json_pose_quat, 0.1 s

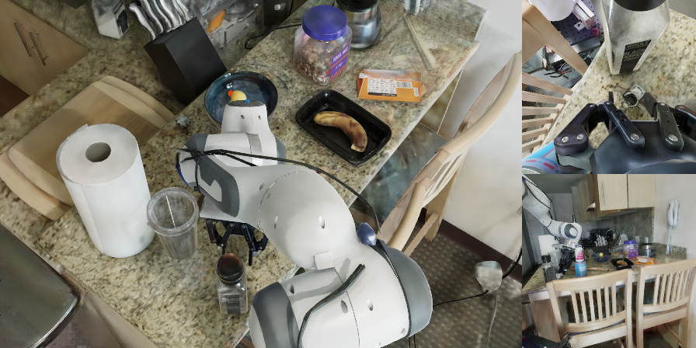R 450 79 37, -46 17 -87, 40 92 -3, 53. Camera -87 154 1124, 56 -13 -82, -23 -97 0
{"arm": {"position": [0.450, 0.079, 0.037], "rotation": [0.254, -0.203, -0.945, -0.037], "gripper": 0.053}}

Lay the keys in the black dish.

{"arm": {"position": [0.449, 0.084, 0.024], "rotation": [0.247, -0.195, -0.948, -0.049], "gripper": 0.052}}
